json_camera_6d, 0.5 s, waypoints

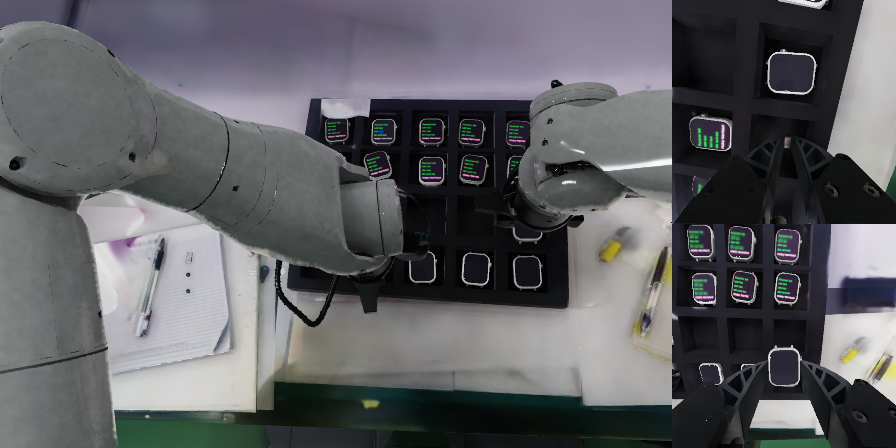R 251 4 764, 14 26 96, 99 -1 -14, 37. L 50 64 842, 13 26 96, 7 96 -27, 16. Camera 846, -14 -26 -96
{"right": {"position": [0.251, 0.004, 0.764], "rotation": [0.028, -0.966, 0.256, 0.990, -0.008, -0.139], "gripper": 0.037}, "left": {"position": [0.050, 0.064, 0.842], "rotation": [0.988, -0.104, -0.111, 0.070, 0.960, -0.271], "gripper": 0.016}}

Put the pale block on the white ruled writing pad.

{"right": {"position": [0.251, 0.004, 0.764], "rotation": [0.033, -0.966, 0.256, 0.989, -0.005, -0.147], "gripper": 0.030}, "left": {"position": [0.049, 0.065, 0.841], "rotation": [0.988, -0.107, -0.112, 0.073, 0.959, -0.272], "gripper": 0.002}}
